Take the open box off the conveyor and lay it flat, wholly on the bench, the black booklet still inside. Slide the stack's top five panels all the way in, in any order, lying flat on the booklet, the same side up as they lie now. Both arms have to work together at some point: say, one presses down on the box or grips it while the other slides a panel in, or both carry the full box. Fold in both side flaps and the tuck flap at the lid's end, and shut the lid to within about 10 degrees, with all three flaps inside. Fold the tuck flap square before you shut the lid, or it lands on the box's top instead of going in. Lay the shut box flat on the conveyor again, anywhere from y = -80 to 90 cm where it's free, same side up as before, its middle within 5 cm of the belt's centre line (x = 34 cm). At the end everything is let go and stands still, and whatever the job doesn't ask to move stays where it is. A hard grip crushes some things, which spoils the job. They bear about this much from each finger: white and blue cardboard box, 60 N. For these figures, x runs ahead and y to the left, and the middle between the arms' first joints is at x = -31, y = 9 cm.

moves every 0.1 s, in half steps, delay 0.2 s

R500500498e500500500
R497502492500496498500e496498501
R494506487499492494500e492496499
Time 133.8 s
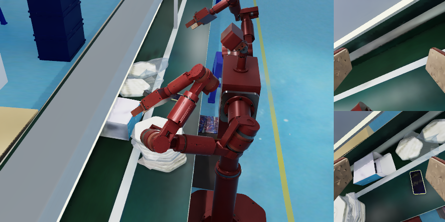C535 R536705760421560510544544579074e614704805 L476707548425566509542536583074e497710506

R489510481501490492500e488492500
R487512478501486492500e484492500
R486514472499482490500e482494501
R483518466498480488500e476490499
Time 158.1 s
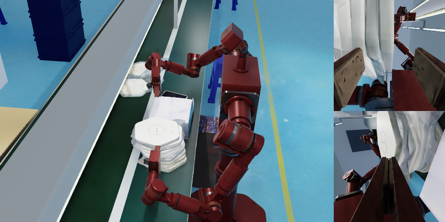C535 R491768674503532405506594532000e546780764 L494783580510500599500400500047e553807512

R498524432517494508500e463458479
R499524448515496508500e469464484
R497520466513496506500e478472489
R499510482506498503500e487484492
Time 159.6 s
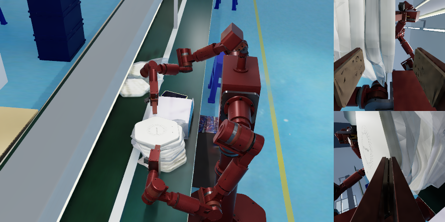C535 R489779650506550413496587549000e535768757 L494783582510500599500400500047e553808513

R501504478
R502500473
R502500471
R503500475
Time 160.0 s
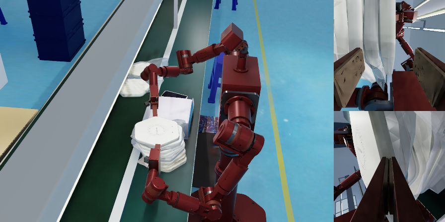C535 R489783647506550413496587549000e535770755 L494783583510500599500400500047e553808514

R503500475
R502500473
R502502473
R502500473
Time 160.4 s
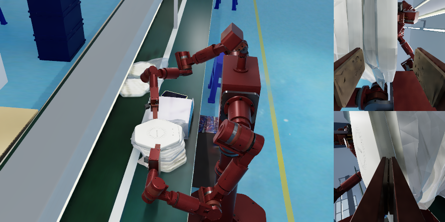C535 R489783642506550413496587549000e534770751 L494783583510500599500400500047e553808514

R503500475
R502500488 L500500500502500500460
L500500500502500500460
L500498500500500500480
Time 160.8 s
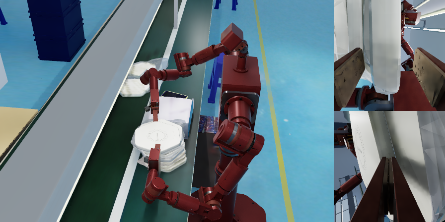C535 R490783636506549413496587549000e533770748 L494783583510500599500400500034e553808514

L500500500500500500482
L500500500500500500482
L500500500500500500482
R499492508 L500492500
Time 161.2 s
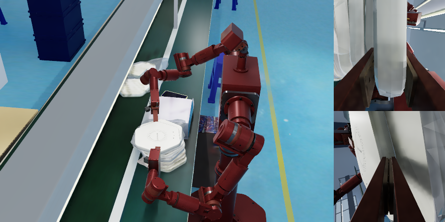C535 R490783636506549413496587549000e532770748 L494783583510500599500400500020e553808514

R498484516 L500482500
R497480521 L502480500
R499480520 L500480500
R498482516 L500482500
R503480508488506502500 L500482500500502500490
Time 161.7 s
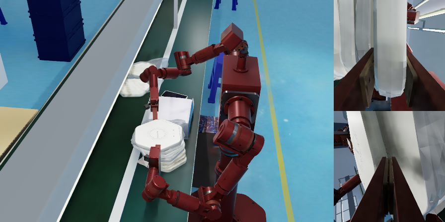C535 R489780640506550414497587550000e533769750 L494780584510500599499400500020e552808514

R508474501474512502500 L500482500500506500490
R506484501480510501500 L500486500
R508486501478510501540 L500484500500504500490
R510476501468514500540 L500480500
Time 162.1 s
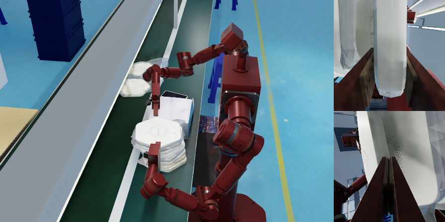C535 R490775641501540409498591540000e537774754 L494776584513500599500400500020e549807514

R510482501466516501524 L500478500500506500490
R512488498468516500506 L500478500500506500490
R514492498468514500500 L500478500500506500490
R512494500466514501500 L502478500500506500490
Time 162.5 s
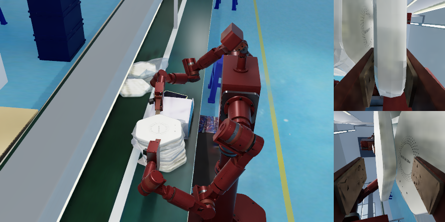C535 R492771641490519402500598519045e548785756 L494772584516500599499400500020e545805513

R507500489480510499500 L502486512
R503502475 L499496524
R500498474 L500500526
R499500476 L502500526
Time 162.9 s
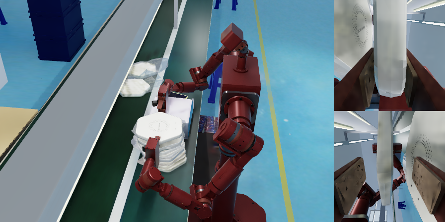C535 R494770639482501402500600501045e559796752 L494769585519500598499400501020e542804513

R500500484 L501500518
R501500494500500500460 L499500506
R500500498500500500460
R500500500500500500480
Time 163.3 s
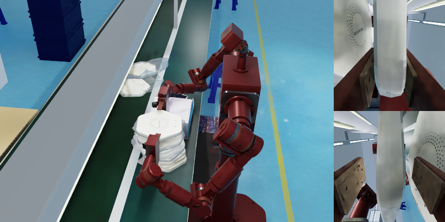C535 R494769635482500402499600500033e558796749 L494769590519501598499400501019e542804516

R500500500500500500481
R500500500500500500481
L500500500500500500528
L500500500500500500528
L500500500500500500513
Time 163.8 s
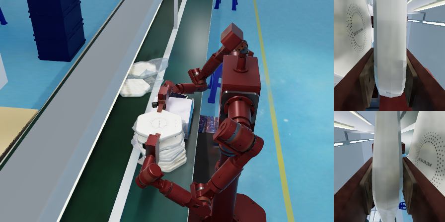C535 R494769635482500402499600501020e558796749 L494769590519500598500400501026e542804516

hold
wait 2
R501498508 L501500494
R502498518 L500500488
R502498518 L500500486
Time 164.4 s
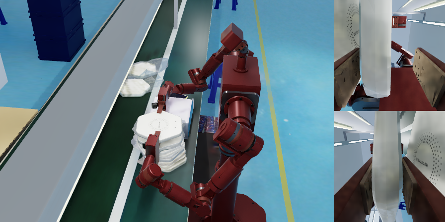C535 R494770635482501402500600501020e558796749 L494769590519500598499400500047e542804516

R502500516 L500500488
R502500516 L501500490
R502500514 L499500490
R500500512 L499500490
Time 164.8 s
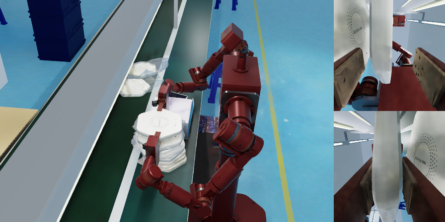C535 R495770639482501402500600501020e559795752 L495768588519500598499400500047e542804515

R501498508 L501500494
R501494504
R501492504
R500492502
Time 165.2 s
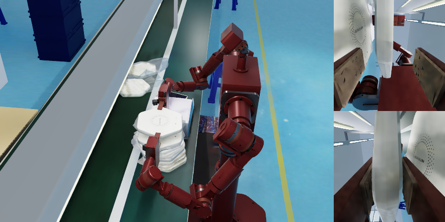C535 R495769641482501402500600501020e560795754 L494769586519500598499400500047e542804514

R500494502
R500494502
R500494502
R500494502
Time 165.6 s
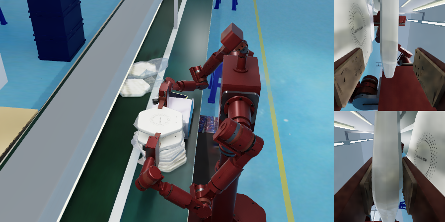C535 R495768641482501402500600501020e559795754 L494769586519500598499400500047e542804514

R498494502
R498496500
R500496500
R500496502
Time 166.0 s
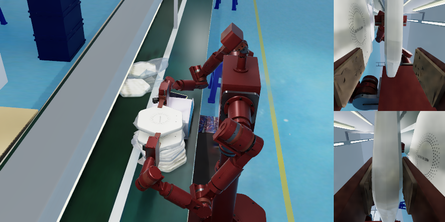C535 R495767641482501402500600501020e559794755 L494769586519500598499400500047e542804514

R500496502
R500494502
R500494500
R500496500
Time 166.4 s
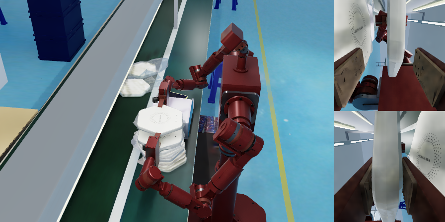C535 R495766642482501402500600501020e559794755 L494769586519500598499400500047e542804514

R500496502
R500496502
hold
hold
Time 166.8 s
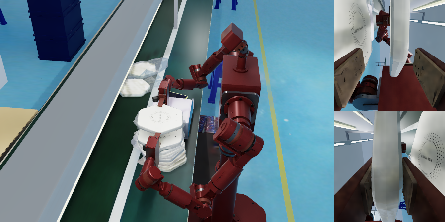C535 R495765642482501402500600501020e558793755 L494769586519500598499400500047e542804514

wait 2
R497500505e500500500
R484504518502502500490e500500502
R471512540504502497490e501498508
R460516560506504497490e504498512
R453518581508506497490e504498516
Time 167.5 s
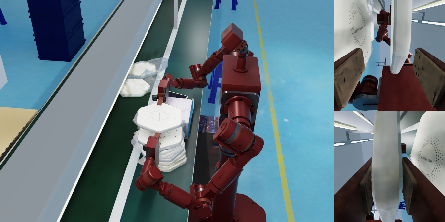C535 R493764645482502402500600502020e558793756 L494769586519500598499400500047e542804514

R451518600509506495490e507496519
R452520618509508493490e507496521
R456516635507508493490e510496525
R468510650507508493490e508492529
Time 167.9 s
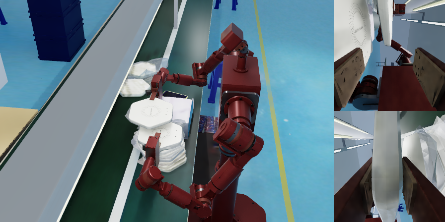C535 R483768664478508403503600508020e559792760 L494769586519500598499400500047e542804514

R482504660507508493490e508492531
R499500668505506493490e509490533
R514492672503506495490e509488535
R533486667e509486537
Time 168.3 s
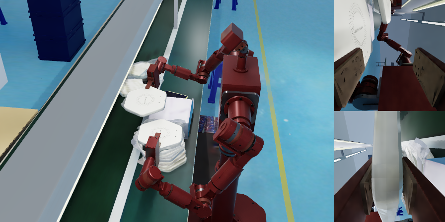C535 R477770697473515405509599512020e561791766 L494769586519500598499400500047e542804514

R551478661e509484537
R565478648500502500490e511484537
R576474637e513484537
R582472624501500504490e511482535
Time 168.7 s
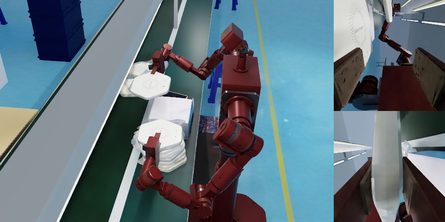C535 R486766733471516406512598513020e563787773 L494769586519500598499400500047e542804514

R586474609501498508490e513482533
R586476593501498508490e512482529
R581480575501498508490e512484525
R573484558501498508490e511488521
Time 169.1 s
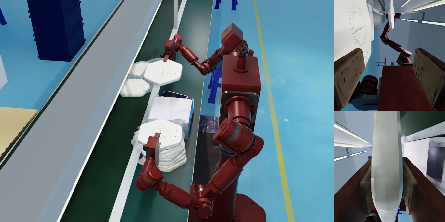C535 R504760759471515406508599514020e565784781 L494769586520500598499400500047e542804514

R561488546501498506490e508488517
R543492530501498504490e506490513
R525496517e503496508
R509500507e500498502
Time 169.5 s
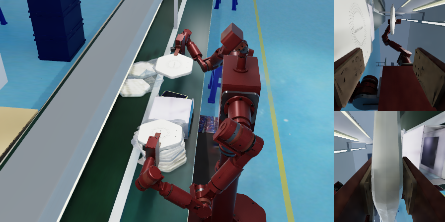C535 R518757771472515405503599514020e567781785 L494769586520500598499400500047e542804514

hold
hold
hold
hold
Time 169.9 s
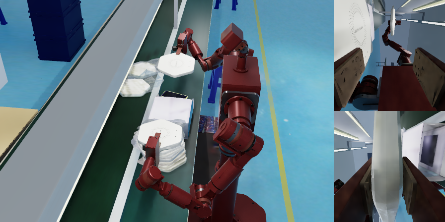C535 R520757772472514405503599514020e567780785 L494769586520500598499400500047e542804514

R498506500502500502490e500502498
R492524503504502501490e499506494
R487546508506506501490e501512490
R485564508508506501490e500516486
R489580508510504499490e499518482
R493590507510502497490e501520480
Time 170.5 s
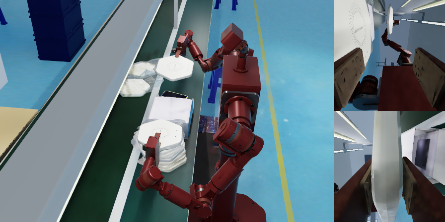C535 R518764774469518407502598519020e567782784 L494769586520500598499400500047e542804514

R499592504508500497490e501522480
R508590499507498495490e501522480
R513582494505496495490e501520480
R515568494503496495490e502516484
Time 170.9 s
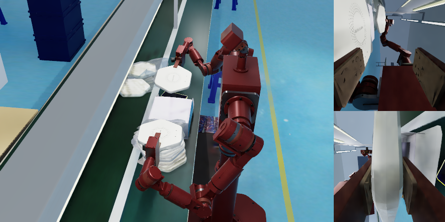C535 R517783775468525409503597526020e568786780 L494769586520500598499400500047e542804514

R513550494503496495490e502512488
R509530495e501508492
R504512497e499504496
hold
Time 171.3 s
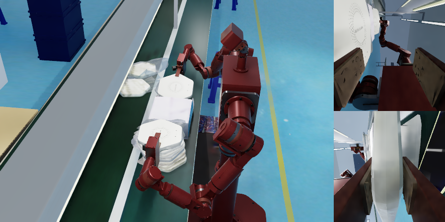C535 R520796774472529409504596529020e568789777 L494769586520500598499400500047e542804514

hold
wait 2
R500502488 L499510494
R499504476 L499518490500496500500
R498504472 L498522488
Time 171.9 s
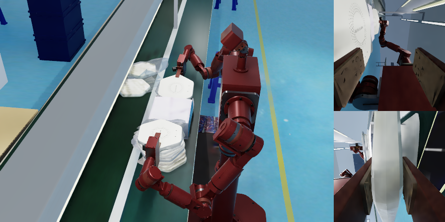C535 R520797773472529408504596528020e568790776 L494769586520500598500400500047e542804514

R498506472e523518491 L498522488500496500500
R498506474e529518494 L496522488500494500500
R498506474 L498522488
R498506472500498500490 L498522488500496500500
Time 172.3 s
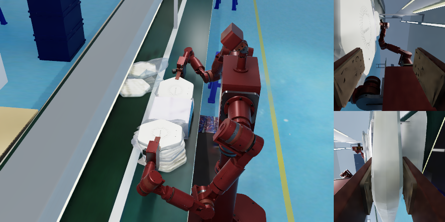C535 R520798767472528408504596528020e570794772 L494773583517499599500400499047e545805513

R498506474e521514493 L498522488500494500500
R496506474e530514498 L499522496
R498508474 L500524502
R498504474 L501524504
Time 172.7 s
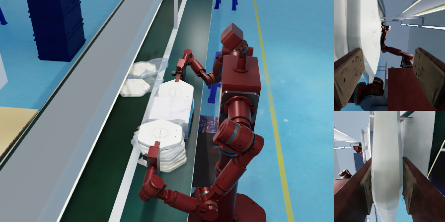C535 R520799762472528408504596528020e573797769 L494778581513499599500400499047e549806512

R496504472 L501524504500498500500
R496506472e528510498 L500524502
R496506474e537510503 L500524502
R498506474 L501524504500498498500
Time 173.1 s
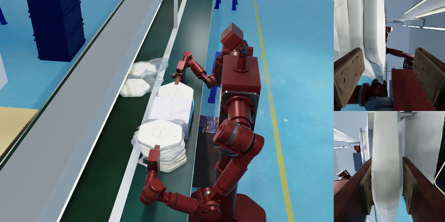C535 R519800756472528408504596528020e575800766 L494783581512500599501400500047e551807513

R498506474 L501522504
R496506474 L500512502
R496506474e520508495
R496504472e524508497
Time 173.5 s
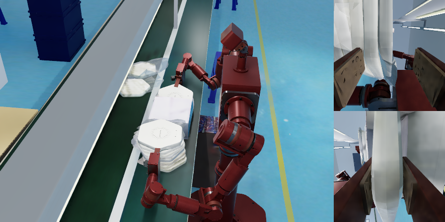C535 R518801751472528408504596528020e579802764 L494788581511500599500400500047e553808514

R498506472
R496506474
R496506474
R496506472
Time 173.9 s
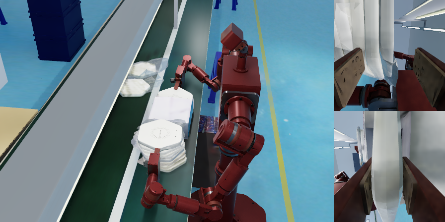C535 R517803745472528408504596528020e582804762 L494788581511500599500400500047e553808514

R496506474
R496504474e511506490
R496504472e510506488
R496506474
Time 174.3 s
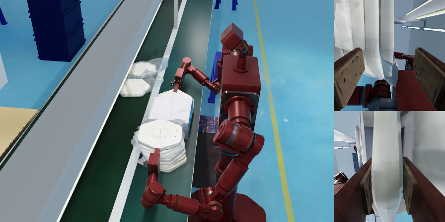C535 R516804739472528408504596528020e583806758 L494788581511500599500400500047e553808514

R496506474
R496504472
R496504472
R496506474
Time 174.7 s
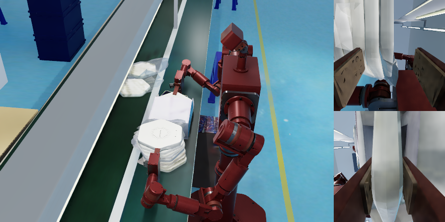C535 R516805733472528408504596529020e584808754 L494788581511500599500400500047e553808514

R496506474
R496504474
R496504474
R496504472
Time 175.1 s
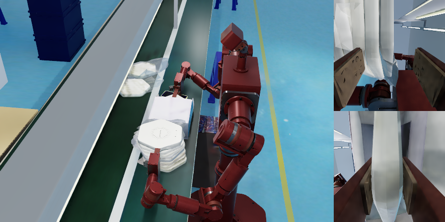C535 R515806728472528408504596529020e585809750 L494788581511500599500400500047e553808514

R496504472
R496506472
R496506474
R496504474
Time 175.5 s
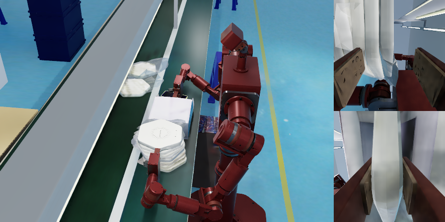C535 R514807722472528408504596529020e585810746 L494788581511500599500400500047e553808514

R496504474
R498502486500500500521
R499500496500500500521
R500500498500500500509
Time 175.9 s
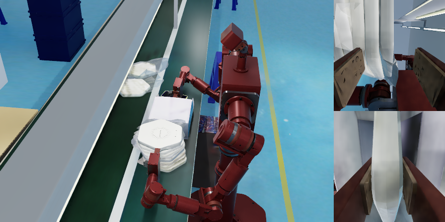C535 R513808717473528408504596529025e586811743 L494788582511500599500400500047e553808514

hold
hold
hold
R500512502509500495500
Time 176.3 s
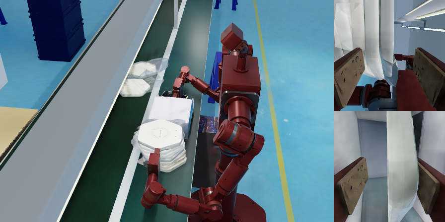C535 R513808716473528408504596529041e586811742 L494788582511500599500400500047e553808514

R501526504521502489500
R498518502515502494500
R498518502515500494500
R501526504521502491500
R500516502513502494500
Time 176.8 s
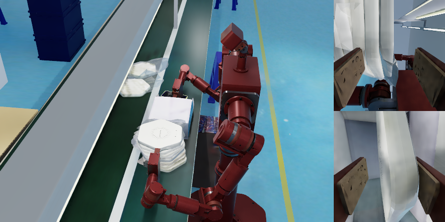C535 R513812716474540412509592538040e587811744 L494788581511500599500400500047e553808514

R500516502515500494500
R501526504523502491500
R501518504515502494500
R502504512
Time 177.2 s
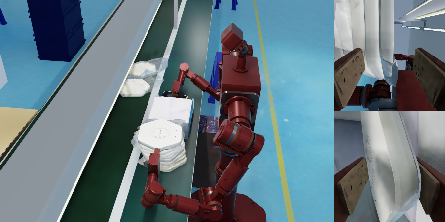C535 R514817717476553419515585550040e587810746 L494788581511500599500400500047e553808514

R503500524
R504500528
R502500528
R504500528
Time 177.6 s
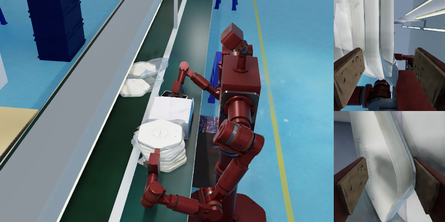C535 R514818720476557421517582554040e587810748 L494788581511500599500400500047e553808514

R504500526
R502500514
R501488504
R500476502
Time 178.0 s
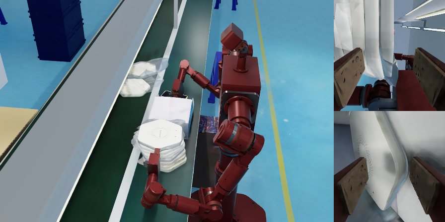C535 R515818726476557421517582554040e587809752 L494788581511500599500400500047e553808514

R500472502
R500472502498498502500
R500472502
R500472502e477496497
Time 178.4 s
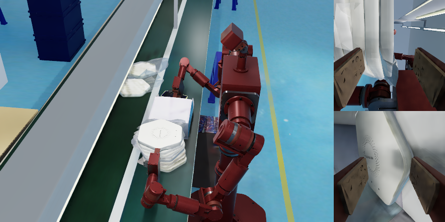C535 R515814726476556421517583554040e585808753 L494788581511500599500400500047e553808514

R498474502e477496497
R498476500
R500474500498498500500
R500472500496496501500
